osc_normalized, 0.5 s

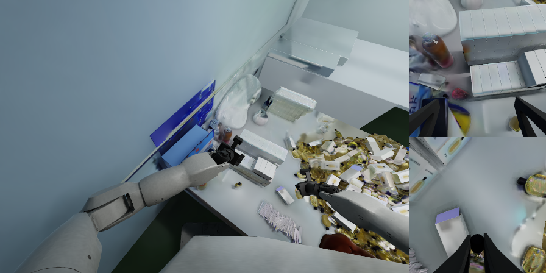R 364 -500 121, 37 5 -93, 16 -99 1, 15. L 513 -104 272, 54 -45 -71, -64 -77 0, 90. Base. Camera 161 61 999, 53 -1 -85, 0 -100 1

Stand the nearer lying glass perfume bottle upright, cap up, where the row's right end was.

[-0.177, 0.464, 0.098, 0.034, -0.560, -0.137, 1.00, 0.000, 0.000, 0.000, 0.000, 0.000, 0.000, -1.00, 0.000, 0.000, 0.000]
